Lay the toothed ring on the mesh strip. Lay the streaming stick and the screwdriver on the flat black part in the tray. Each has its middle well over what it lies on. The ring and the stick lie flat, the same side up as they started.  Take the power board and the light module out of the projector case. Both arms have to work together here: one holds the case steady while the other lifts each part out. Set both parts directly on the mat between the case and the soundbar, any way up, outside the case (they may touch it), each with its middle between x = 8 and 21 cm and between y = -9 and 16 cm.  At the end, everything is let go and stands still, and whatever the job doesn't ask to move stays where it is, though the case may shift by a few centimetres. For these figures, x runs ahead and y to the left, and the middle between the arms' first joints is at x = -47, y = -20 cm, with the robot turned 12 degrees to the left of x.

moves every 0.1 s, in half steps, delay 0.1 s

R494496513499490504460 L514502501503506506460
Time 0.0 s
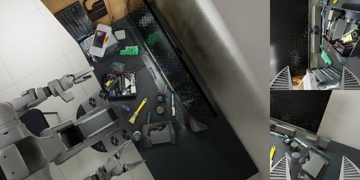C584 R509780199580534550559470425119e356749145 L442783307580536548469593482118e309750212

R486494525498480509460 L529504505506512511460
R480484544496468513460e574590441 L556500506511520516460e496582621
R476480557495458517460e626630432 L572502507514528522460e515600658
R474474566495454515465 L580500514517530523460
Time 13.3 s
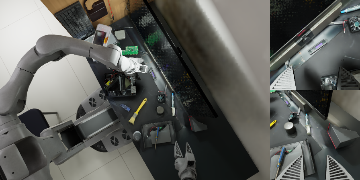C584 R571795206506582558599501490052e491719119 L514805314534593511487516402104e412702318

L556550483488462482500e513532492
L566542494492458477500
L561556501490456478500
L556566504487456476500
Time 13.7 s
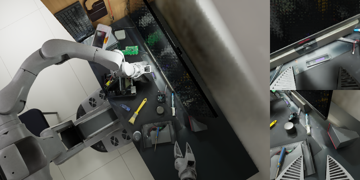C584 R571795206506582558599501490052e491719119 L527814313545588516518509402104e414711316

L540560505488464482500
L527550505492472487500
L517526503495486493500
L506510497
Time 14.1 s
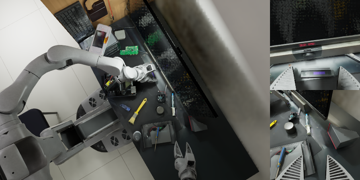C584 R571795206506582558599501490052e491719119 L533823314549584521537501407104e415720315

hold
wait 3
L502504502
L502508500500498500500
L502510500
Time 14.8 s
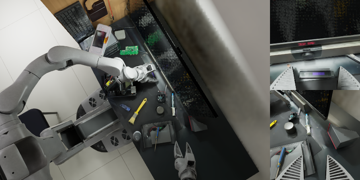C584 R571795206506582558599501490052e491719119 L534824314550584521538500407104e415721314

L500508500
L500510500500498500500
L500512500
L500514500502498500500
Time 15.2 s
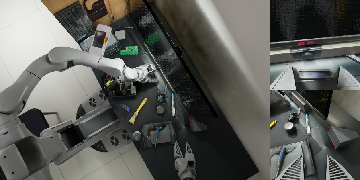C584 R571795206506582558599501490052e491719119 L535825314550584521539500408104e416722313

L500514500502496500500
L498514498e509494494
L498514498e509492494
L506500501
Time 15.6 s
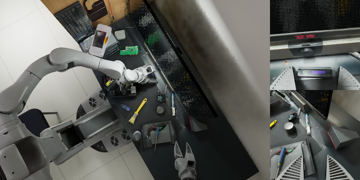C584 R571795206506582558599501490052e491719119 L534828314549584523541501409104e417722313

L504504499498498500500
L500508498
L499508496
L497508496
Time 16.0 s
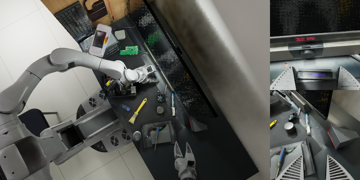C584 R571795206506582558599501490052e491719119 L535829314549584523541501409104e418722312

L497508496
L498506498
L498504498
L498504498
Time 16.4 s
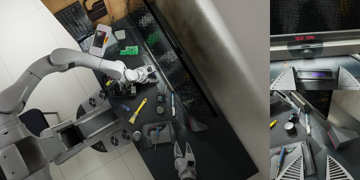C584 R571795206506582558599501490052e491719119 L535829314549584523541500409104e418722312

L498504498
hold
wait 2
L500500498500500500460
L500500498500500500460
